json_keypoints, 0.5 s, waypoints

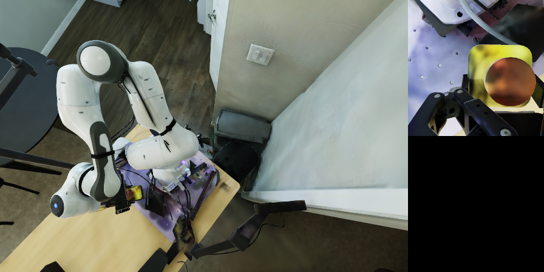R -248 54 82, 28 -19 -94, -57 -82 0, 71. Camera -20 -206 1028, 22 18 -96, 64 -77 0
{"arm": {"points": [-281.5, 76.9, 194.8, -222.5, 91.4, 81.7, -274.1, 16.4, 81.8]}}

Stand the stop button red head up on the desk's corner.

{"arm": {"points": [-303.6, -66.1, 335.9, -263.1, -52.6, 220.9, -277.8, -100.7, 221.1]}}
